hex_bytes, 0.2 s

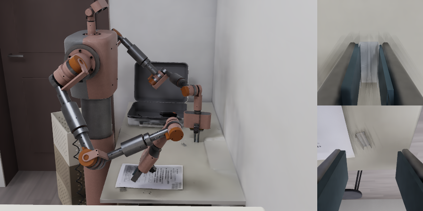R -97 799 1329, -53 85 6, -10 1 -100, 33. L 210 867 1827, 0 100 -1, -98 0 21, 11. Camera 879, 0 34 94, 100 0 0

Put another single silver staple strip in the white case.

80080080080080080095A8017FD6FC800800800FFF
